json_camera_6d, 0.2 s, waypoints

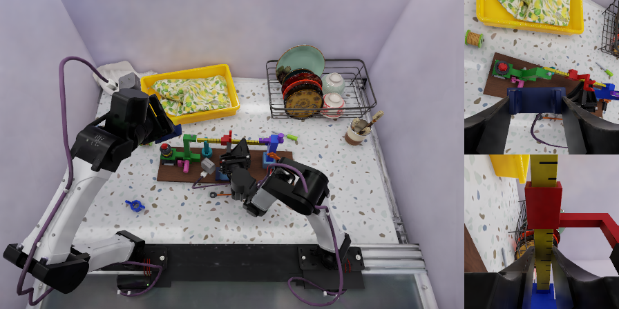R 33 -39 1005, -15 -85 50, 2 -51 -86, 18. L -195 -78 778, 5 -41 91, 92 -33 -19, 56. Camera 966, 1 -49 -87
{"right": {"position": [0.033, -0.039, 1.005], "rotation": [-0.988, 0.120, -0.098, 0.024, -0.506, -0.862], "gripper": 0.018}, "left": {"position": [-0.195, -0.078, 0.778], "rotation": [-0.378, -0.853, -0.361, 0.924, -0.328, -0.194], "gripper": 0.056}}

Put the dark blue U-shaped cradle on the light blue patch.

{"right": {"position": [0.044, -0.038, 1.006], "rotation": [-0.989, 0.127, -0.074, 0.000, -0.504, -0.863], "gripper": 0.003}, "left": {"position": [-0.195, -0.078, 0.778], "rotation": [-0.378, -0.853, -0.360, 0.925, -0.328, -0.193], "gripper": 0.041}}
